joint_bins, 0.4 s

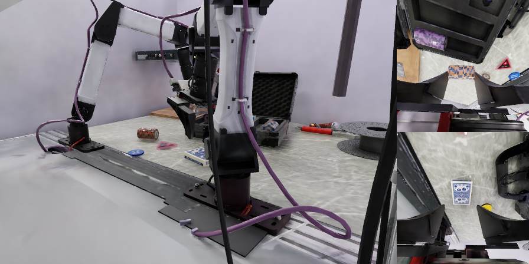R joints 51 82 57 -52 -9 -28, 155 -101 85, 2 28 -96, 99 -17 -2, 86. L joints -28 111 95 -63 8 33, 344 123 110, 12 -22 -97, -88 -47 0, 68. Camera -373 -551 264, 73 64 -26, 66 -75 -1

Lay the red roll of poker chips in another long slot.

127 128 127 129 129 129 255 125 139 144 120 132 139 165
